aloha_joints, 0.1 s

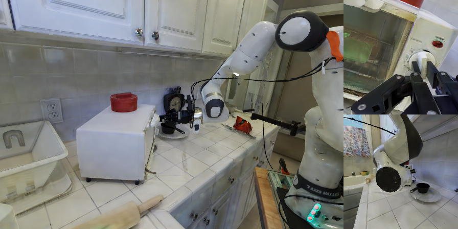R joints 3 17 -24 -134 135 117 7, 660 -110 138, 94 31 -13, 34 -88 34, 17. Camera 348 647 435, 29 -90 -31, -94 -33 6
[0.049, 0.292, -0.423, -2.330, 2.364, 2.041, 0.116, 0.19]

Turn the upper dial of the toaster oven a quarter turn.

[0.043, 0.289, -0.424, -2.336, 2.355, 2.027, 0.122, 0.36]
